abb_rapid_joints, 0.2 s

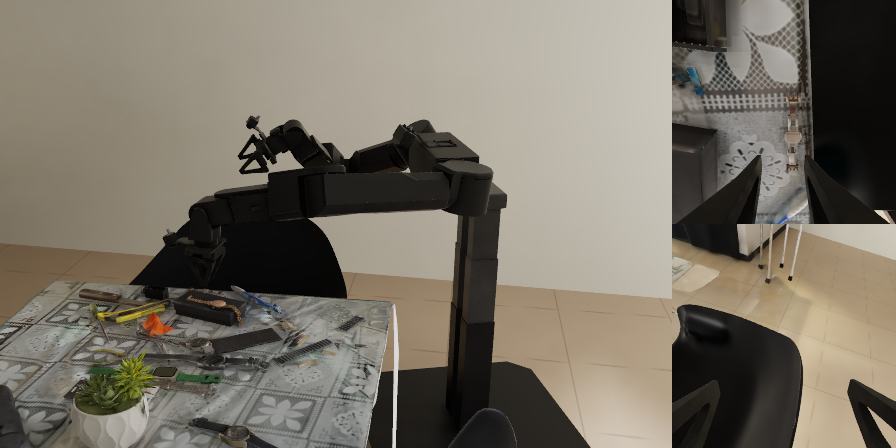R joints -56 44 39 -119 -28 -41 89, 612 -270 199, 86 -9 -51, -2 -99 14, 99. L joints 97 -19 -114 53 110 7 -75, 728 163 39, 4 0 -100, -41 -91 -1, 34. Torso joints 160. Base. Camera 702 1944 819, -15 -93 -34, -99 16 0
T_ROB_R: MoveAbsJ [-56.3,44.1,39.0,-118.8,-27.6,-40.6,89.1], vmax, fine, tool0;
T_ROB_R: g_MoveTo 99.1;
T_ROB_L: MoveAbsJ [97.0,-18.7,-114.3,53.3,109.8,7.0,-74.5], vmax, fine, tool0;
T_ROB_L: g_MoveTo 33.7;
Set_torso [160.0];
Set_base [0.0,0.0,0.0];

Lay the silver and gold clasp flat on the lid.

T_ROB_L: MoveAbsJ [96.3,-18.6,-114.3,53.2,109.8,7.4,-74.3], vmax, fine, tool0;
T_ROB_L: g_MoveTo 34.7;
